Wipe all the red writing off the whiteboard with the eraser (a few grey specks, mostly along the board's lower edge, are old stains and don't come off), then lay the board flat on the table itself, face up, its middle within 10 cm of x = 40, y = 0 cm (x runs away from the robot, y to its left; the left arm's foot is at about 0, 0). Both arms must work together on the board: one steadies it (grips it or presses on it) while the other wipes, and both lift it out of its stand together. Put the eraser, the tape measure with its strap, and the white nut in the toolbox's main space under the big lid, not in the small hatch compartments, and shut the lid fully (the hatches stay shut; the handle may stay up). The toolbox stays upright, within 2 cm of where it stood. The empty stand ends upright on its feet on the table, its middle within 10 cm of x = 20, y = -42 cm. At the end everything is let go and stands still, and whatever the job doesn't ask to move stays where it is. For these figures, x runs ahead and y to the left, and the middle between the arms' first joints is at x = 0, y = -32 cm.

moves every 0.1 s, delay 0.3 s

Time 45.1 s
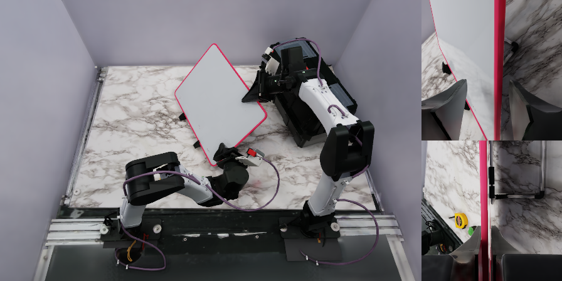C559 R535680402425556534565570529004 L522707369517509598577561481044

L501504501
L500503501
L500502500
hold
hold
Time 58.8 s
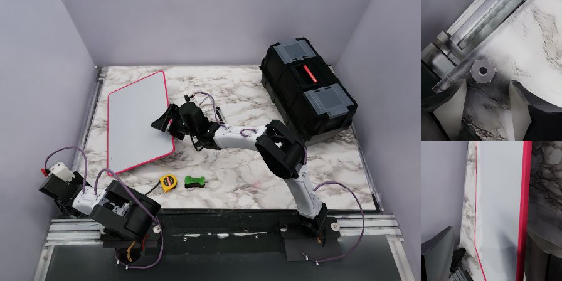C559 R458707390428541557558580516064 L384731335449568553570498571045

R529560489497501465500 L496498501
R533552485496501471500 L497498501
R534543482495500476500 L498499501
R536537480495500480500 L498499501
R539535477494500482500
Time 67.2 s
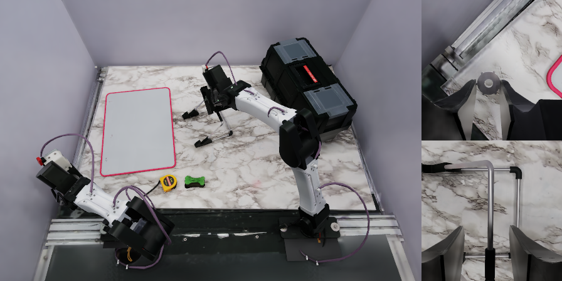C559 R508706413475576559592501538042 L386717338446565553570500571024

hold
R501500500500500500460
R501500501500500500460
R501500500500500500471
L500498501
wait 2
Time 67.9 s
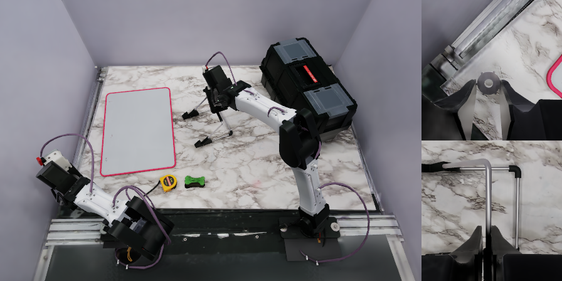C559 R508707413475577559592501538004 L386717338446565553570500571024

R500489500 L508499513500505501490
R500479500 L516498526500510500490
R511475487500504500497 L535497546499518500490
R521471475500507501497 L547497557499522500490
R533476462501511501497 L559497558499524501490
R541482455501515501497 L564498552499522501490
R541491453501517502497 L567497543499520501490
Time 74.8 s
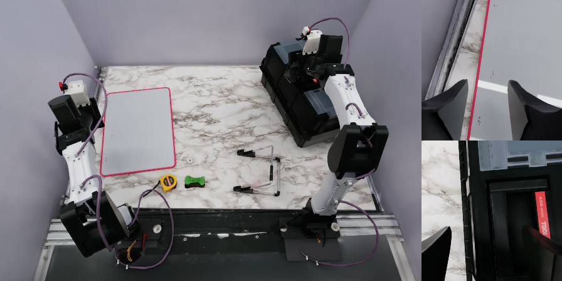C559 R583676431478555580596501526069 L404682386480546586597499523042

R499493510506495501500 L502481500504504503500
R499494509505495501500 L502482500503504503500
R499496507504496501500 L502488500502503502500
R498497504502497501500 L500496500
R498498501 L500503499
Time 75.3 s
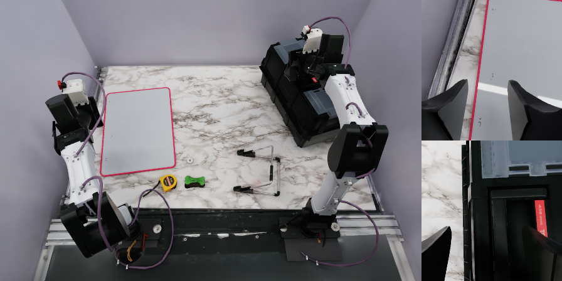C559 R583674433475552582595500530069 L404678386482543588598500520042

L500505499
L500504500
L499503500
L499503500
L499503500
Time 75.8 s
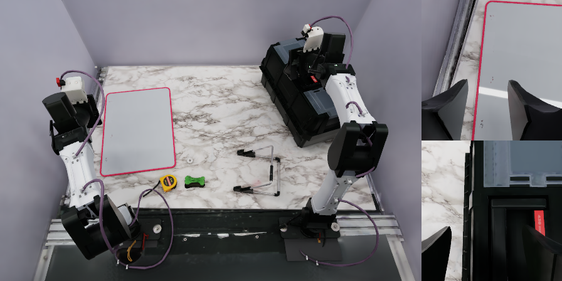C559 R583673434472549582595500533069 L404677386483542589598501518042

L499503500
L499503500
L499503500
L499503500
R501509501 L499502500
R501517502 L499502500
R501524503 L500502500
R501533504
R500535503
R501530503
R501522502
R501516501
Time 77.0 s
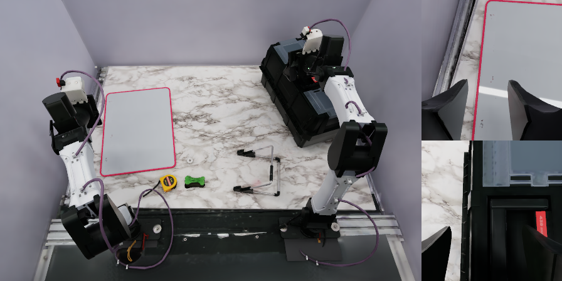C559 R583678435472549582595500533069 L404677386483543589598501518042

R500513500
R500513499
R501514498
R501513498
R501509499
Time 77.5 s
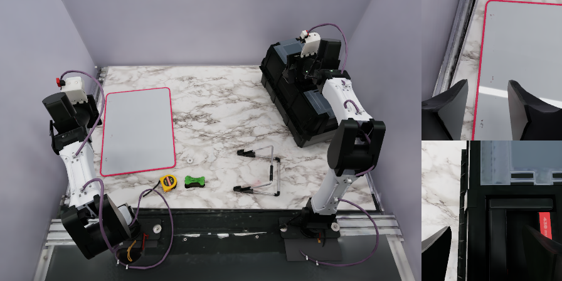C559 R583680436472548583595499533069 L404677386483543589598501518042

R500504501
hold
hold
hold
hold
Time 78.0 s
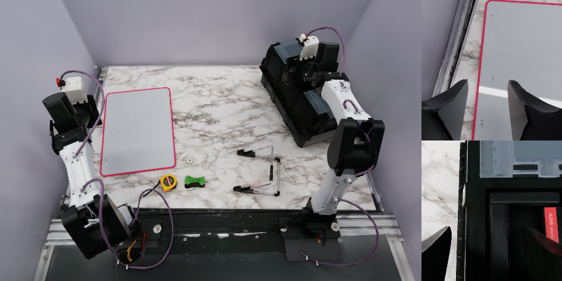C559 R583683435472550582595500532069 L404677386483543589598501518042

hold
R500499500500501500460
R500499500500501500460
R500499499500501500460
R501499500500501500460
R501499500500501500460
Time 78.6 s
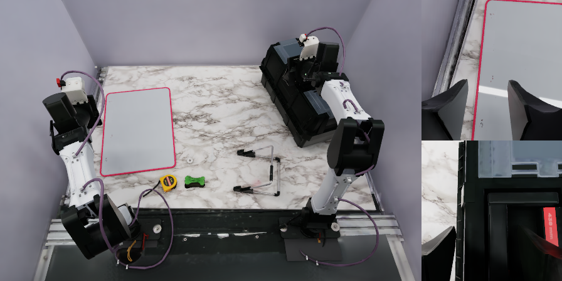C559 R583683435472550582595500532045 L404677386483543589598501518042

R501499500500501500460
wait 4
R495498498503501492490
R488496496506501484490
R479494493510502472490
R472493490512502462490
R469496488514501455490
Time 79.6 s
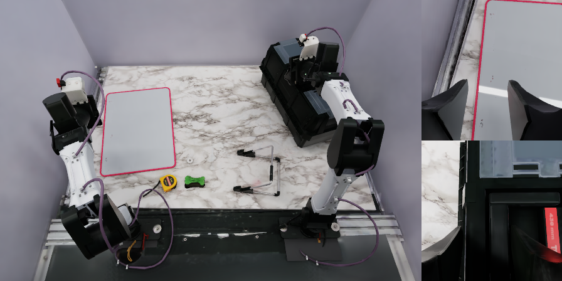C559 R582683435473550583595498531045 L404677386483543589598501518042

R468499487514500452490
R471505487513500451490
R472510487512501452490
R475515487512502452490
R475519488512502452490
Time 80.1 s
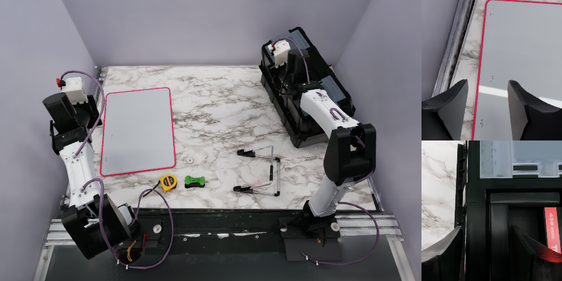C559 R570681432497541591583450525045 L404677386483543589598501518042

R478524489512503452490
R481528490512504452490
R486532491512504453490
R490535492511504453490
R496533494505504458490
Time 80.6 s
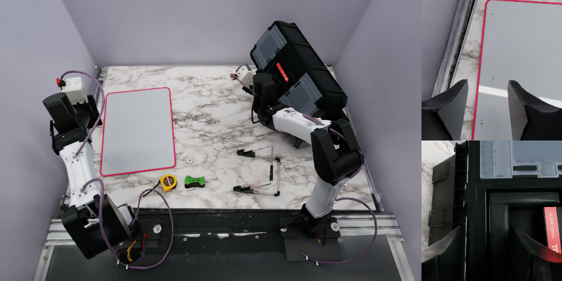C559 R558687428513520597542410513045 L404677386483543589598501518042

R499530494498504463490
R504525496492505470514
R506523496488506473507
R507521497487506476516
R505516497489504480507
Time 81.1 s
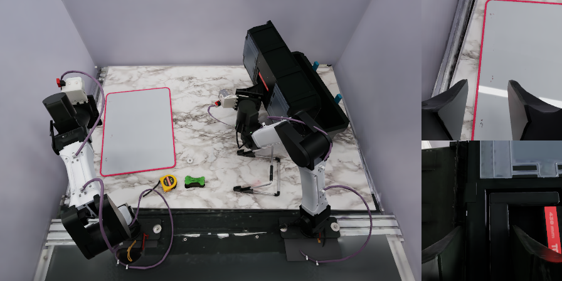C559 R552695426518501598500400501045 L404677386483543589598501518042

R506506498494504487506
R504502499496502491500
R503502499497502494500
R503502500498502496500
R503502500498501496500
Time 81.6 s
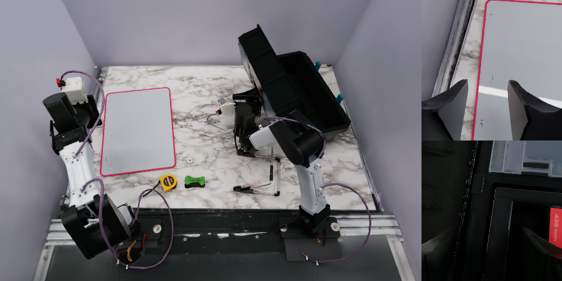C559 R553700425523507597480403512060 L404677386483543589598501518042

R503502500498501497500
R502502500498501497500
R502502500
R502502500
R501502500
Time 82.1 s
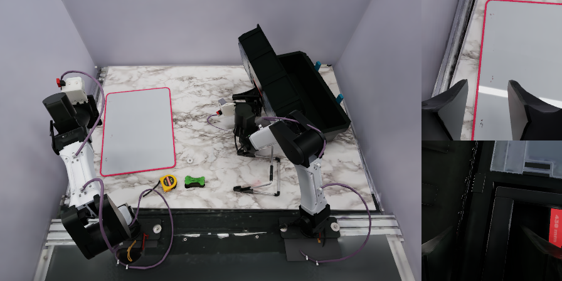C559 R553700425524507597477403513060 L404677386483543589598501518042

hold
hold
hold
hold
R500500501500500501507
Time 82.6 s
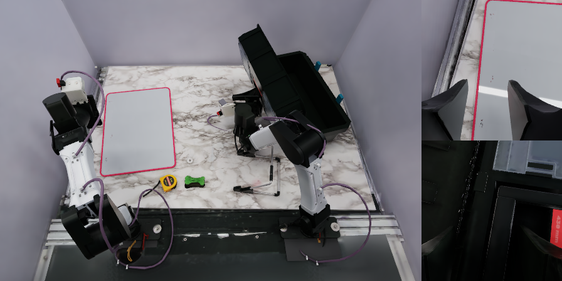C559 R553701425524508597476404514060 L404677386483543589598501518042

R500500501500500501507
R500500501500500501506
hold
hold
hold
hold
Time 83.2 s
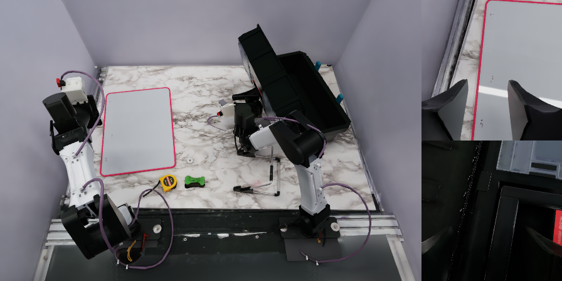C559 R554701425525509596475404515067 L404677386483543589598501518042

hold
hold
hold
hold
hold
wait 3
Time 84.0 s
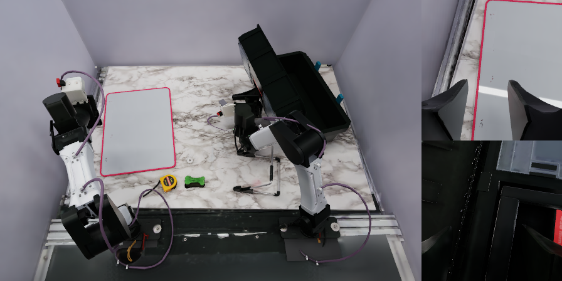C559 R554701425525509597476404515067 L404677386483543589598501518042

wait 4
R491500505500496499500
R482501510499491498500
R471503515497486496500
R462507516495482494500
R449510515493475491500
R440514513491470489500
R422509502492467492500
R406502491494466497500
R388498478492464503500
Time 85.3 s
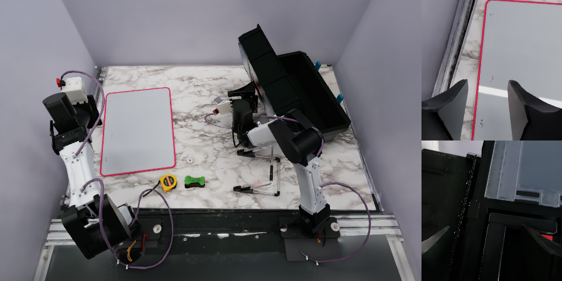C559 R546701431511510599474404513067 L404677386483543589598501518042

R376497470489462508500
R377503463480462511500
R382508459474463513500
R390515447465465513500
R395520435459465512500
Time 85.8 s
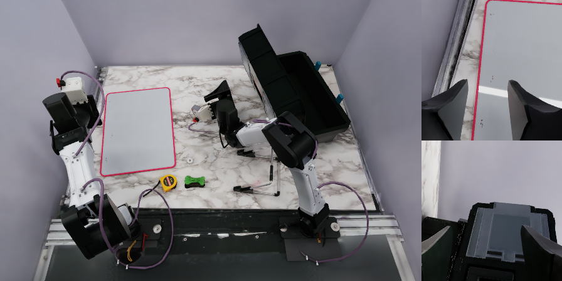C559 R511698428473516595475404509067 L404677386483543589598501518042

R405525417452467509500
R415528403447468506500
R433532388442472501511
R447534378440474497511
R468538371438479491509
